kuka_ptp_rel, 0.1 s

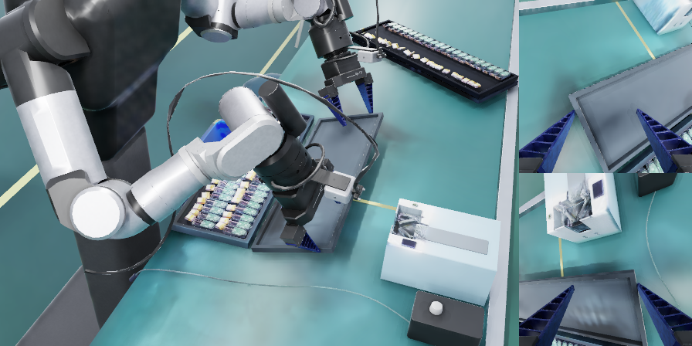R joints -39 -26 20 -109 -36 90 -38, 456 -77 78, 47 29 -83, -8 -93 -37, 103. L joints -7 44 14 -106 66 74 107, 420 319 66, 54 -38 -75, -42 -90 15, 103. Camera 619 -866 819, -28 74 -62, 94 35 0

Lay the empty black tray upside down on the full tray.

R: PTP_REL {A1 2.34, A2 -1.36, A3 1.15, A4 -4.70, A5 2.36, A6 -1.60, A7 1.30}
L: PTP_REL {A1 3.13, A2 -1.54, A3 1.77, A4 -3.06, A5 -0.01, A6 -2.63, A7 1.75}
